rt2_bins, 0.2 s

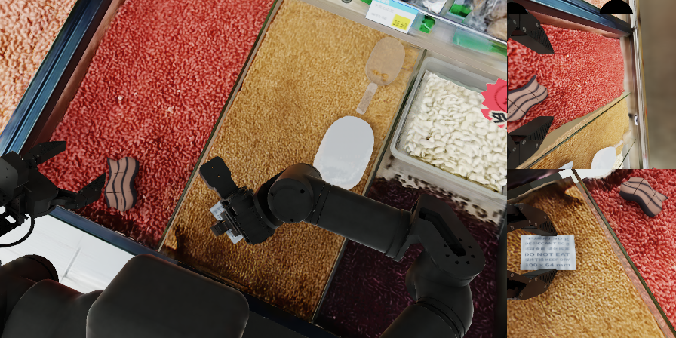R 276 23 29, 3 22 -97, 84 -53 -9, 60. L 272 345 130, 79 -22 -57, -28 -96 -2, 108. Camera 134 -78 1083, 24 9 -97, 36 -93 0

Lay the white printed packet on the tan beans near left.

0 124 127 122 130 129 127 209 128 128 128 128 128 128 0
